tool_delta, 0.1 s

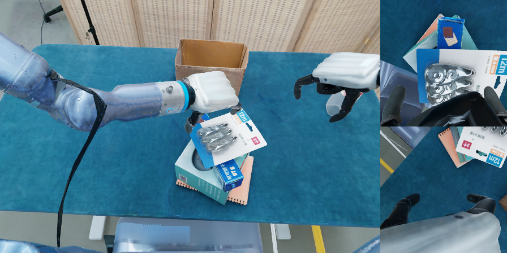R 277 423 340, -13 98 -11, -67 0 74, 74, tips 10 83 128, 3 143 142, -8 83 87, -26 81 81, -40 82 67. L 52 465 333, 8 99 -15, 91 0 42, 97, tips 20 74 130, 31 161 133, 33 87 88, 41 86 64, 54 83 51. Camera 697, 1 83 56, 100 -1 0

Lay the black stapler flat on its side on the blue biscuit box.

R500500500500500500506t500500500i500499500 L530488481499500492506t500500500i500500500m500500500
